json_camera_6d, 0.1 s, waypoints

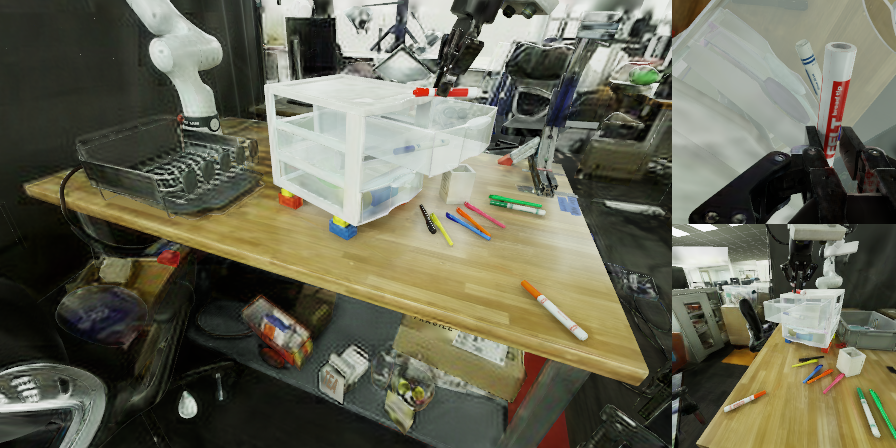R 200 -258 614, -25 82 51, 5 54 -84, 16. Camera 445, 1 -84 -54
{"arm": {"position": [0.200, -0.258, 0.614], "rotation": [0.967, 0.187, 0.174, 0.047, 0.540, -0.840], "gripper": 0.016}}

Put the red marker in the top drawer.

{"arm": {"position": [0.168, -0.212, 0.604], "rotation": [0.966, 0.188, 0.176, 0.048, 0.539, -0.841], "gripper": 0.000}}
